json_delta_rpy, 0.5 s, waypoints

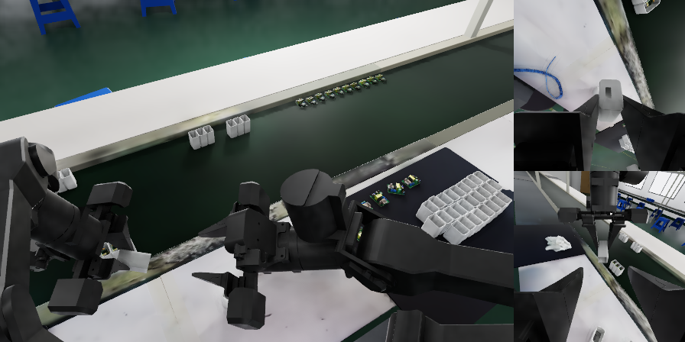R 233 32 271, 56 75 -35, 83 -52 21, 55. L 316 139 217, 1 -33 -94, 83 -52 19, 21. Camera -14 82 689, 61 -33 -72, -48 -88 0

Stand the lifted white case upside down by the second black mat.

{"left": {"position": {"x": 51.9, "y": 53.6, "z": -97.8}, "rotation": {"roll": 11.9, "pitch": -24.9, "yaw": -19.1}, "grip": 0.20}}
